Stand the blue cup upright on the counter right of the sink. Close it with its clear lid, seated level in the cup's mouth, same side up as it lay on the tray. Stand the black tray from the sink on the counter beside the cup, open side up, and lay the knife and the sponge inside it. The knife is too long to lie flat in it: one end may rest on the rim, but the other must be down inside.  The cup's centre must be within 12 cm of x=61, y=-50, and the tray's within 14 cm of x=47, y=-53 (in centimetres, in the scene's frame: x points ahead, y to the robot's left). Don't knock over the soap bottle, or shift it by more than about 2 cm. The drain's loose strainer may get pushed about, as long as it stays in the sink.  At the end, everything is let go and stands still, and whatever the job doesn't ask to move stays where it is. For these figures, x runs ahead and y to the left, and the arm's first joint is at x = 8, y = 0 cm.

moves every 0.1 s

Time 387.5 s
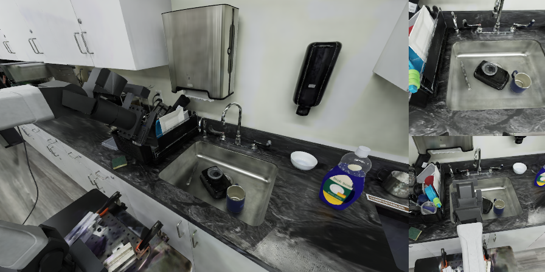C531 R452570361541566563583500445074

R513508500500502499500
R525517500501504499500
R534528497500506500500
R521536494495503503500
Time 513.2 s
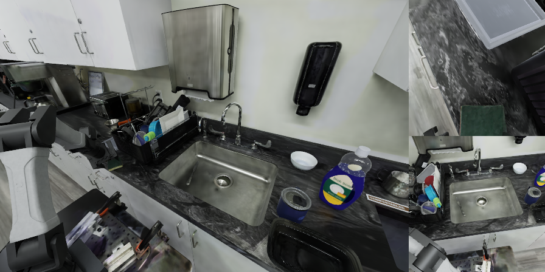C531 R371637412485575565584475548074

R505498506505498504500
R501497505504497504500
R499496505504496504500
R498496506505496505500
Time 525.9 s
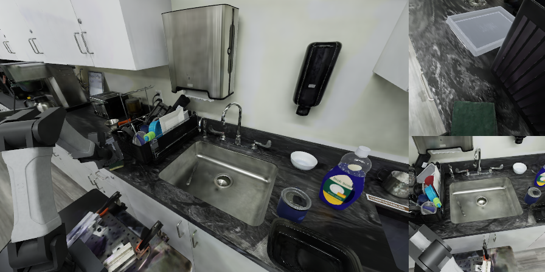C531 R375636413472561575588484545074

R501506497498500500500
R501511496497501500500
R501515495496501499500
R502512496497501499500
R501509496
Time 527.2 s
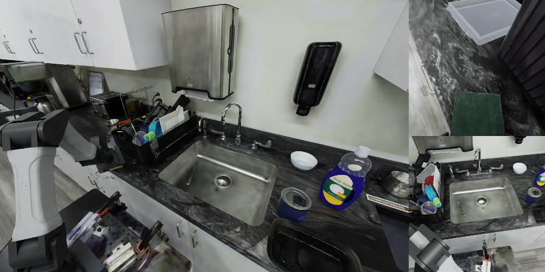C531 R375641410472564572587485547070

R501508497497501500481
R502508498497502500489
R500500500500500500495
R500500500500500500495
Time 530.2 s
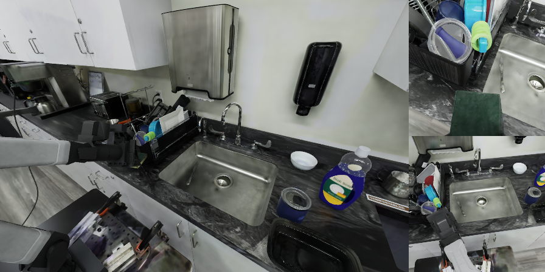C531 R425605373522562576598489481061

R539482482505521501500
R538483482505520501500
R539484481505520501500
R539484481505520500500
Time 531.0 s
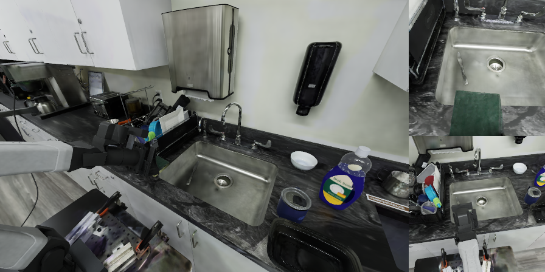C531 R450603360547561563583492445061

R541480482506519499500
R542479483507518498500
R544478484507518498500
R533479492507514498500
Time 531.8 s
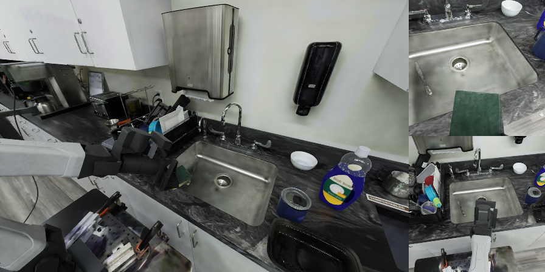C531 R472603346564561546562494421061

R535478494507512496500
R538480492507513496500
R545480488507515496500
R536480492507512496500
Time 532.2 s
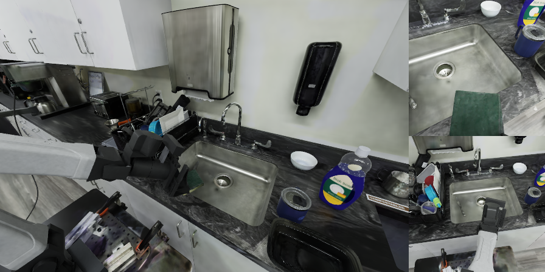C531 R483603341570560539551496414061

R536479492507512496500
R540479490507513496500
R546480486507515496500
R537480491506512495500
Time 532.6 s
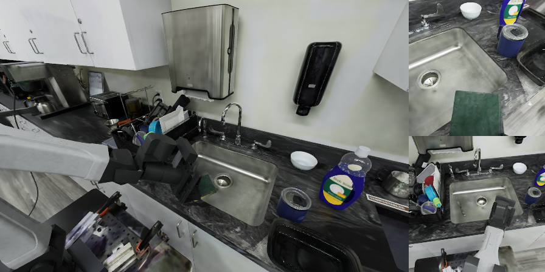C531 R493603336574559531540498408061

R536480491506512495500
R540480489506513495500
R548480484506516495500
R539480488505513495500
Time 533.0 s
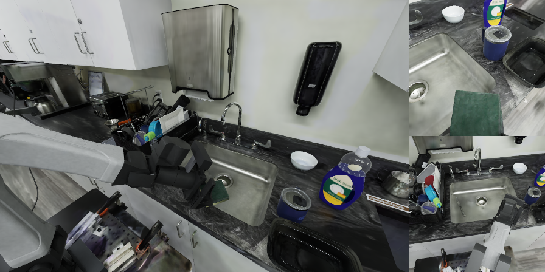C531 R503604331577558524530500404061

R539480487505514495500
R542480486505515494500
R549480481505517494500
R539481485505514494500
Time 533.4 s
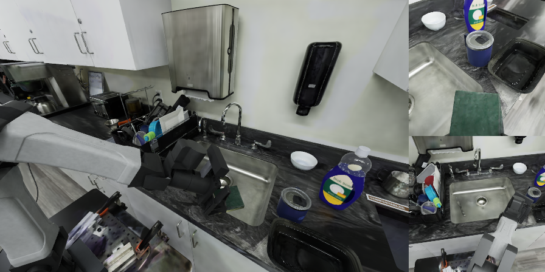C531 R514604326580558516518502402061

R539481485505514495500
R541481485505515495500
R548481481505517495500
R537482483504515495500
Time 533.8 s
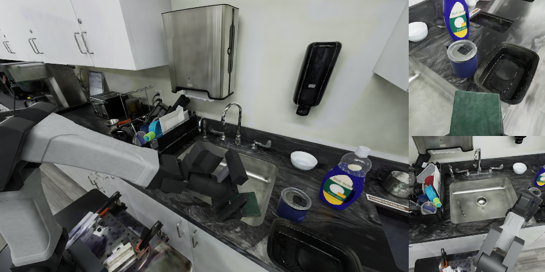C531 R525604320582557507506504400061

R536484483503515495500
R539484482503516495500
R546483479504517495500
R537483482504515495500
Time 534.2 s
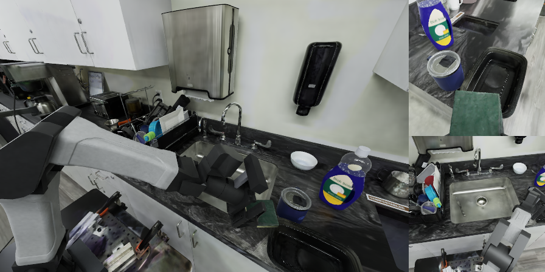C531 R535605315583556498493505400061

R537485482503515496500
R539487483503515496500
R546489480503516496500
R534488483503513496500
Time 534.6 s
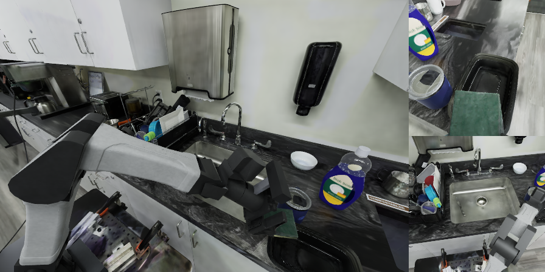C531 R546607310581558489482506402061

R533493484502512496500
R535498486502512497500
R538501488502511498500
R534510488501510500500
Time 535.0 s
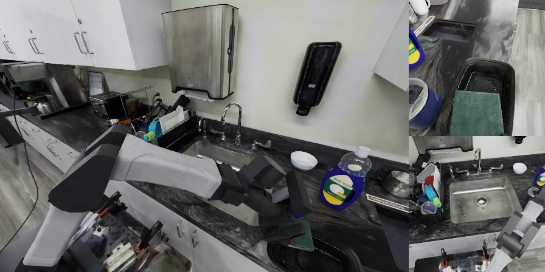C531 R555612306578560482474506404061

R530512490500508500500
R527510493500506500500
R519501496500505498500
R518497496501504497500
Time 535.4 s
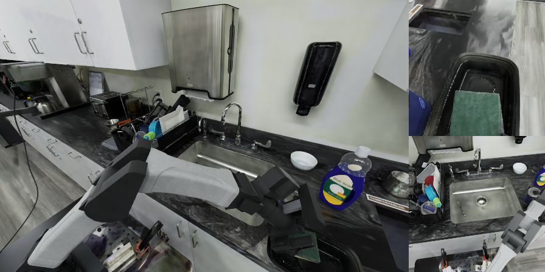C531 R560621304574564480471503404061

R517494496501504497500
R518495496501504497500
R515497497500504498500
R513498498500504498500
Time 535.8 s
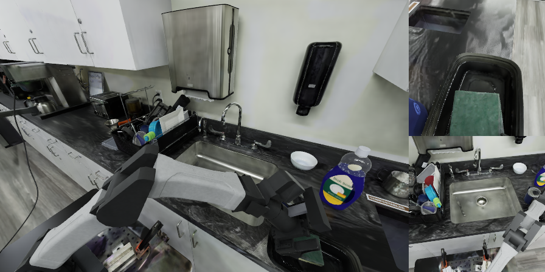C531 R562623304573565479470503405061

R513496498500503498500
R513494498500503497500
R513493498501503497500
R512493497501504497500
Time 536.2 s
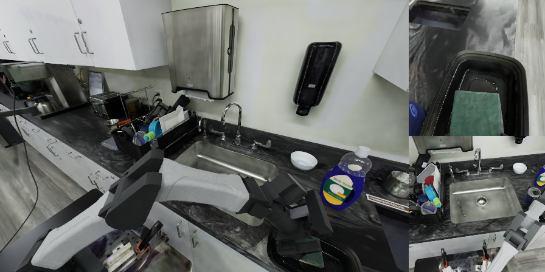C531 R564626304572566479470502405061

R511491497501503497500
R510490498501503497500
R509488498501503496500
R509487499501503496500
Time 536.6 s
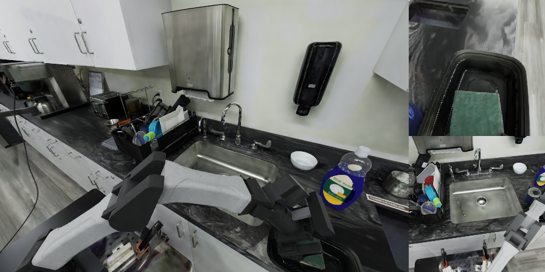C531 R564627303571567478470501405061

R508488499501503496500
R508487499501503496500
R507489499500503497500
R504493498500502498500
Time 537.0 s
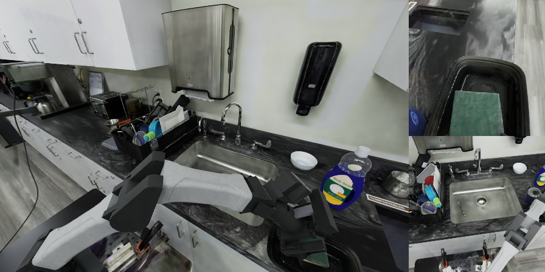C531 R566624303573565478469503405061

R502498498
R499502499
R499502499
R499502499
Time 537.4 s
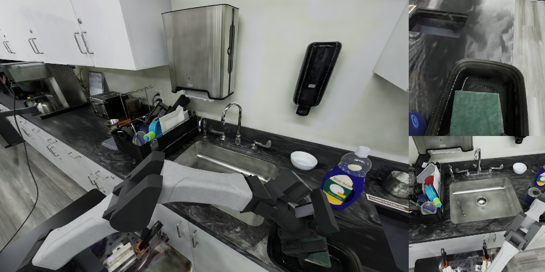C531 R567623303573564477468503405061

hold
R499502500
hold
hold
hold
hold
R499502500
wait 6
R499504500
R499507501500501501500
R499509501
R499510501500502502500
R500509502
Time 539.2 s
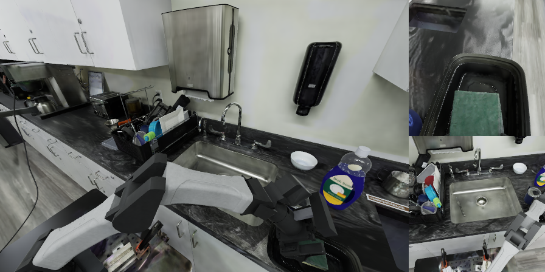C531 R566627303571566476467502406061

R502504503
R504499504500502499500
R505495504
R505494504
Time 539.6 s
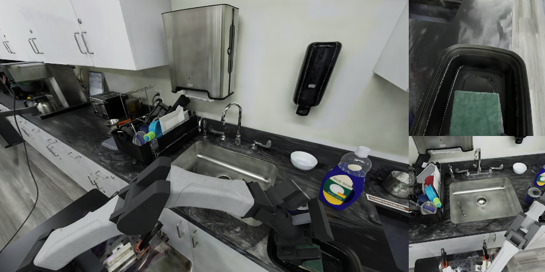C531 R565631302569568475465501406061

R505495504
R504497504500500498500
R503499504
R501502504500500500500
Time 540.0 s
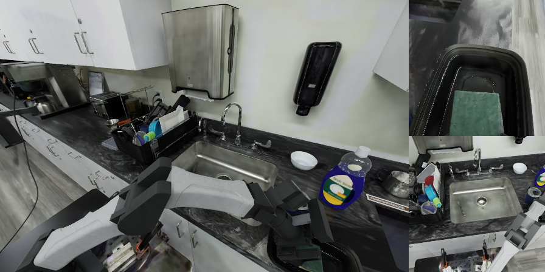C531 R565632302569568474464501407061

R501503504
R502501504
R501501504500500500500
R501502504
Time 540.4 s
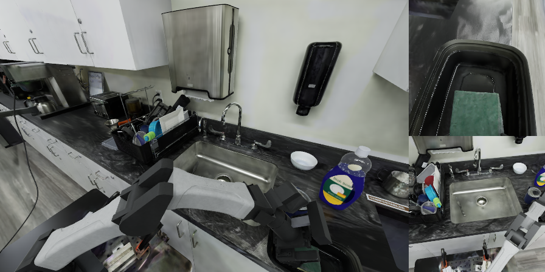C531 R564634302568569474464500407061

R501502504
R501503504500500500500
R500503504
R500503504499500500500
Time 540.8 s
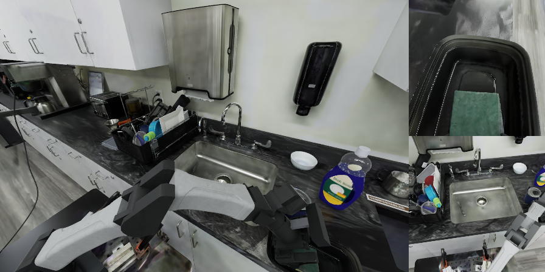C531 R564636302567570474464500407061

R500505503499500501500
R499507503
R500506503
R500500500
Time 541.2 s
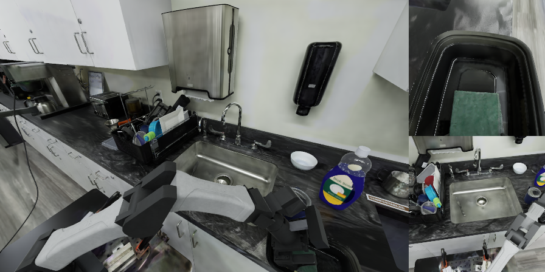C531 R563638302566570473464499407061

hold
R499501502
R498501502
R498501502500500501514
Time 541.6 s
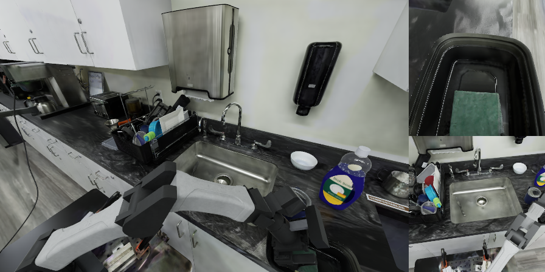C531 R564638302567570473464499407063

R498501502500500501514
R499501502500500501508
R499500502
R499500502
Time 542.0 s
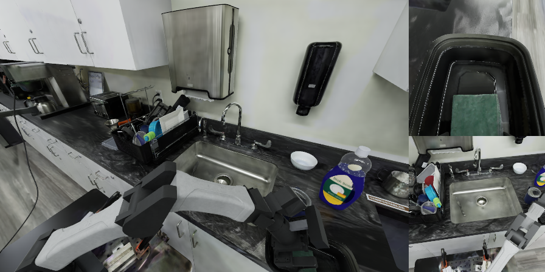C531 R563638302566570473464499407074

R500500502
hold
hold
R502499501
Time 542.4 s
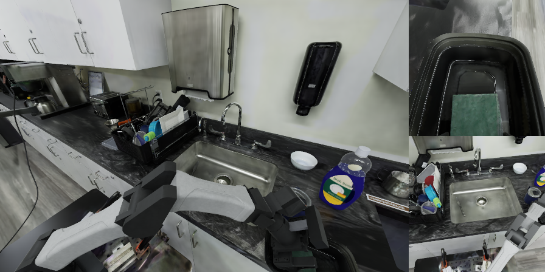C531 R563638301565571473464498407074

R502499501
R502499501
R502499501
hold
hold
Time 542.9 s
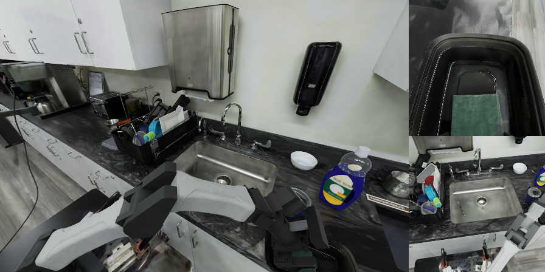C531 R563639301565571473463498407074

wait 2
R504480501501500496500
R507461501501500492500
R509443502502500489500
R510426502502500487500
R494416510502500488500
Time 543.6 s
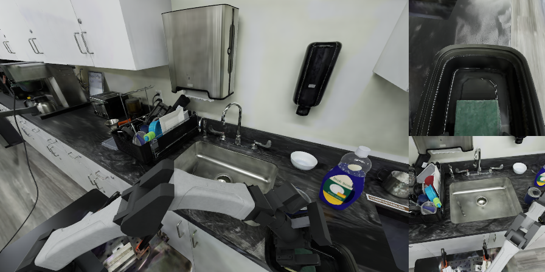C531 R565632302569568473463501407074

R491427509502500489500
R478432516501500491500
R469447521501499494500
R460457523500499497500
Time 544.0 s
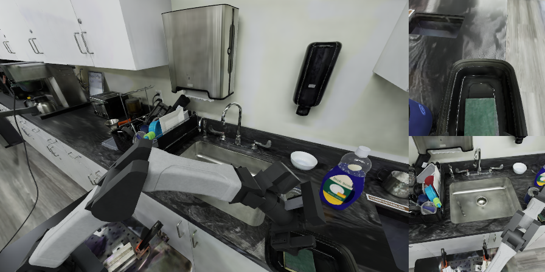C531 R559618306572564475464504407074

R461458523500500496500
R472461515500501495500
R473461515500499495500
R469463516500498495500
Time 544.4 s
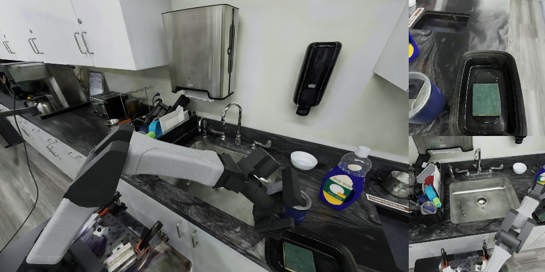C531 R550613312573564476465504406074

R463464520499496496500
R472467518500497495500
R473470522500494495500
R470475524500491496500
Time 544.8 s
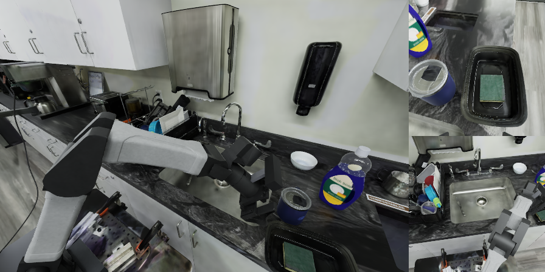C531 R542609319575563480470505405074

R464479527499488497500
R472479522499490497500
R473481526499486497492
R473484529499483497492
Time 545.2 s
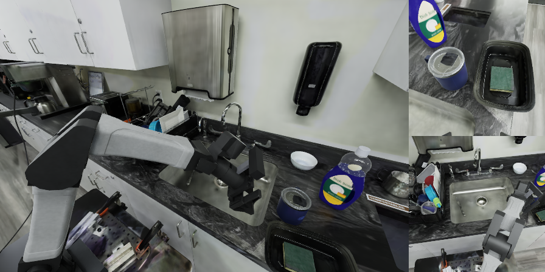C531 R535608327577562487480504402065

R471487529499482498500
R470490535499479498500
R470492537499477498500
R474491529499480498500
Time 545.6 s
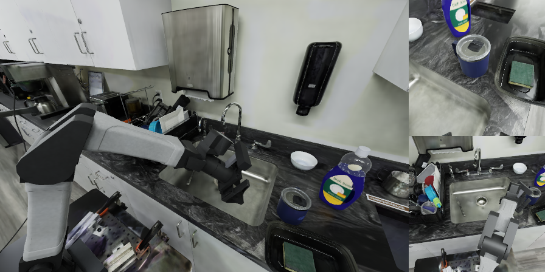C531 R528610338578562500497504400066

R473492531499479498492
R473492533499477497492
R475490528499480497500
R472491531498478498500
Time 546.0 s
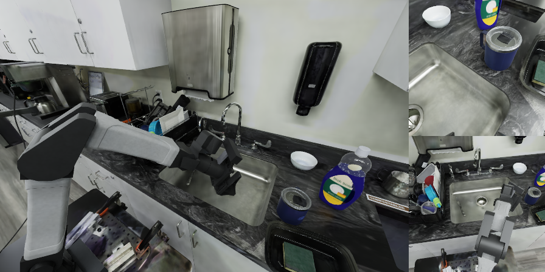C531 R522613348577562514516503401058

R472492534499477497500
R475490529499480497500
R473492531499478498493
R471494533499477498493
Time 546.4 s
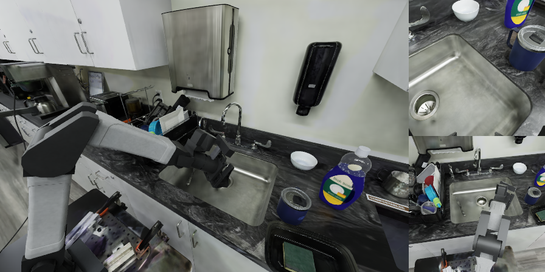C531 R517615358573562528533503406051

R474494528499480497500
R472498530499478498500
R470501532498477498500
R474502526498480499500
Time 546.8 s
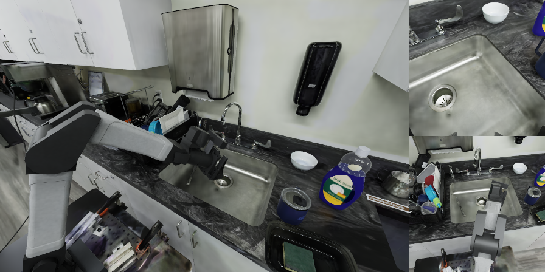C531 R512614368568560541550502414051

R471507529497479499493
R470511531497477500493
R473512527497480500500
R472512530497478500500
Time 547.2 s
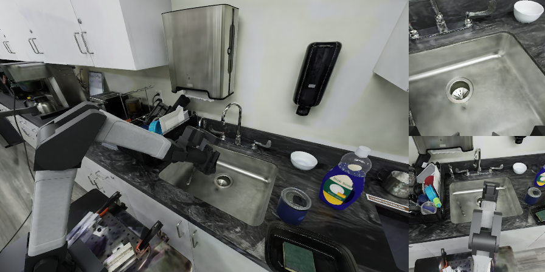C531 R504618377559562552565501424044

R474508534498477498500
R479503531499480497500
R479500536500478497492
R479498539501477496492
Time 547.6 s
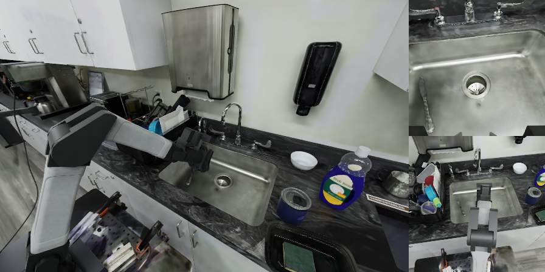C531 R498623385548564560578501437036

R481497535501479496500
R478502535500480497500
R477506537500480497500
R477508538500480497500
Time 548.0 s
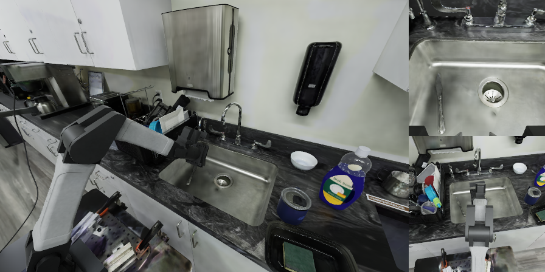C531 R493626396537564568588500452037

R476513537500481498494
R477516536500482498494
R479517535500484498500
R484510526501488498500
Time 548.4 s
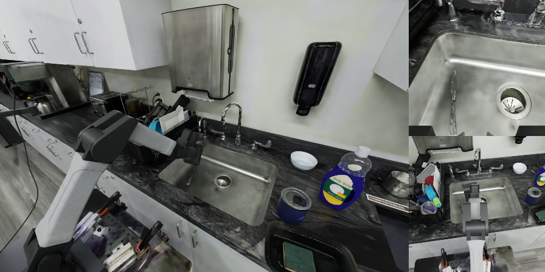C531 R486635407526565571594500466030

R486512524501490497500
R489515526502492497500
R489521530502493497500
R488516522501494498500
